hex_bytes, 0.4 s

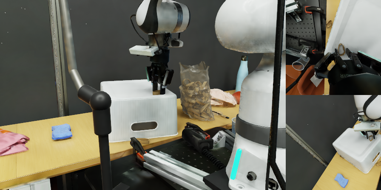R 63 204 870, -1 100 0, -60 -1 80, 42. Camera 372, 0 25 97, 100 0 0

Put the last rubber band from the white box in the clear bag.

808804803800800800857
